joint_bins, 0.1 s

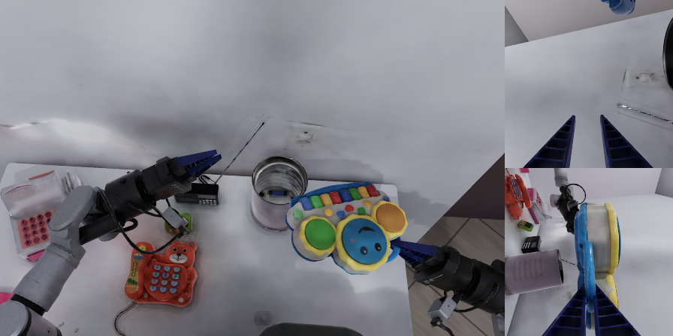R joints -5 -57 -8 -95 -159 72 94, 357 -217 219, 23 95 20, 1 -21 98, 10. L joints -44 71 -36 -83 13 -53 120, 495 149 290, 33 -90 27, 26 -19 -95, 32. Camera 48 50 1053, 49 3 -87, 6 -100 1

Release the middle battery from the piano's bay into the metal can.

133 129 124 130 135 133 125 0 128 128 128 128 128 128 128 152
